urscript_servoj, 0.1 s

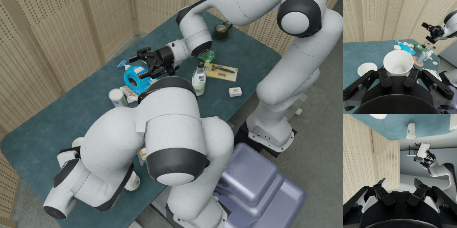R joints -14 -1 32 -146 120 109 -15, 469 85 314, 31 95 -1, -95 31 0, 85. L joints 15 -1 31 -150 -66 107 79, 387 365 191, 51 -74 -44, -65 -66 37, 64. Camera -111 491 1121, 35 -38 -86, -72 -70 1
servoj([-0.2523, -0.0201, 0.5524, -2.5470, 2.0942, 1.9059, -0.2611]) # right
rq_move(1) # right
servoj([0.2676, -0.0103, 0.5366, -2.6186, -1.1601, 1.8645, 1.3822]) # left
rq_move(63) # left

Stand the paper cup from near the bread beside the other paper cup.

servoj([0.2786, 0.0621, 0.5453, -2.6016, -1.1407, 1.9056, 1.5650]) # left
